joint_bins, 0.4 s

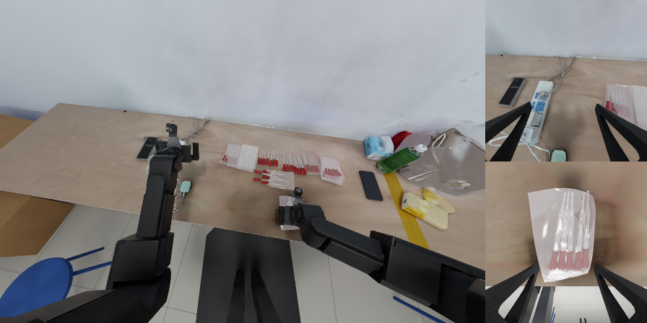R joints -3 33 64 -110 -41 -70 63, 294 -176 31, 3 -2 -100, -12 -99 1, 88. L joints -2 -10 2 105 2 0 -47, 552 274 197, 84 9 -54, 3 -99 -13, 99. Torso joints 16. Base. Camera 219 25 643, 50 1 -87, 1 -100 -1

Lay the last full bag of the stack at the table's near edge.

97 146 121 122 110 149 150 209 128 128 128 128 128 128 128 252 128 128 128 128
